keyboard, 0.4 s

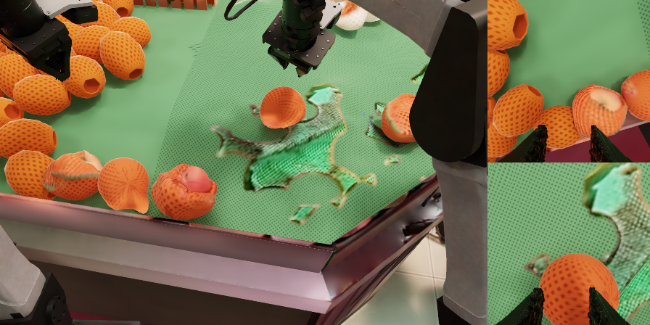R 80 399 527, 3 93 37, 82 18 -53, 32. L -311 336 455, -2 99 17, 78 12 -61, 32. Camera 559, -3 79 61, 100 3 0

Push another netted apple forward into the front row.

R> d14 f35 w23 k4 e1 j1 x1 L> x1
